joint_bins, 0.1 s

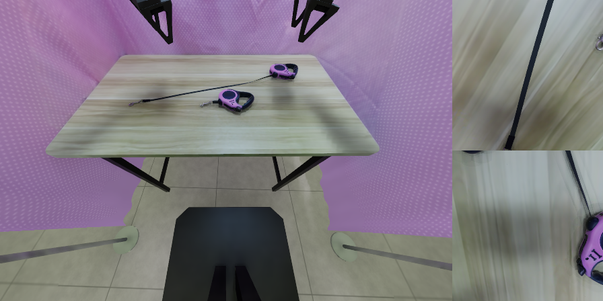R joints -106 24 108 -45 -114 66 88, 685 -179 194, 2 15 -99, 100 -8 1, 100. L joints 104 -33 -97 64 104 -27 -89, 672 197 192, 7 -12 -99, -85 -53 0, 99. Torso joints 180. Base. Camera 219 23 327, 50 0 -87, 0 -100 0

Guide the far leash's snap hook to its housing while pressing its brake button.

128 128 128 128 128 128 128 253 128 128 128 128 128 128 128 253 128 132 127 128
